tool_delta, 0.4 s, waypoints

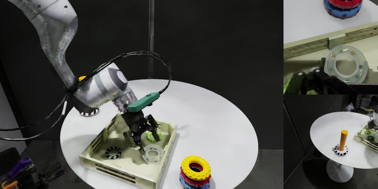R 35 501 504, 50 75 -43, -63 -2 -78, 88. Camera 548, 0 48 88, 100 0 0

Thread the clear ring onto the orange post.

R483495530503498500501
